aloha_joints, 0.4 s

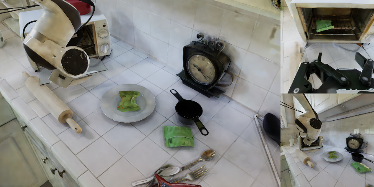R joints 3 9 -3 -134 93 132 44, 579 139 129, 43 74 -51, 87 -50 0, 87. Camera 124 -555 659, 59 45 -67, 60 -80 0
[0.048, 0.164, -0.051, -2.342, 1.629, 2.305, 0.765, 1.00]

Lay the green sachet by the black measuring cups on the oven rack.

[-0.020, 0.146, -0.125, -2.351, 1.518, 2.278, 0.836, 1.00]
